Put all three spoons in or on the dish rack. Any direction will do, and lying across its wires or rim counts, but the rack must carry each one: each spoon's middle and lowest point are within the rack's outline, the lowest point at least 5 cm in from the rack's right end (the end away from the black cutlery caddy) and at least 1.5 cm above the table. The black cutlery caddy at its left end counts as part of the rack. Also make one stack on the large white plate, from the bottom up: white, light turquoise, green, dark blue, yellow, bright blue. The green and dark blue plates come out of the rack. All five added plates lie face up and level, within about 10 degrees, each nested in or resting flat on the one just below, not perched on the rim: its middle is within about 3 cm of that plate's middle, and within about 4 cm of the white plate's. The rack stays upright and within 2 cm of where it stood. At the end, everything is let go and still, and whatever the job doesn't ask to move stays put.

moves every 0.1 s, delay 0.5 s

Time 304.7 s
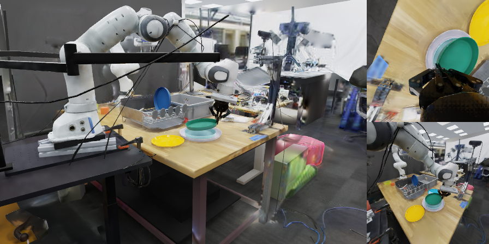C517 R546605581481598506404480519003e464481533

hold
R499507499498499499497
R498514499497498498497
R498518499498498498497
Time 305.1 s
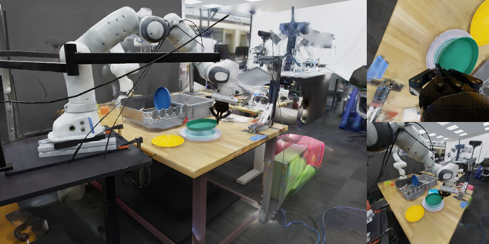C517 R547606581481598506404480519003e464482534

R499520499498498497497
R500517499499499497497
R499513498499499497497
R500512498500499499497
R501511498500499501497
R502509499
R502510499501499502497
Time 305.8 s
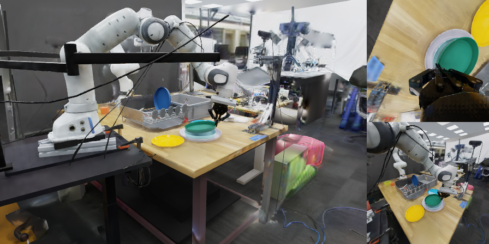C517 R545610582480598505404480518003e464484535

R502510499501499504497
R502508499501499503497
R504507499502499503497
R504507500502499503497
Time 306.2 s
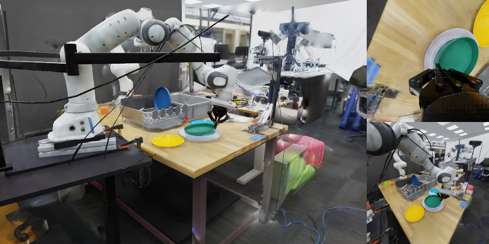C517 R544613582479598505404479519003e465486535

R504505500502499502497
R504503500503499501497
R503502500503499501497
R502501500503499501497
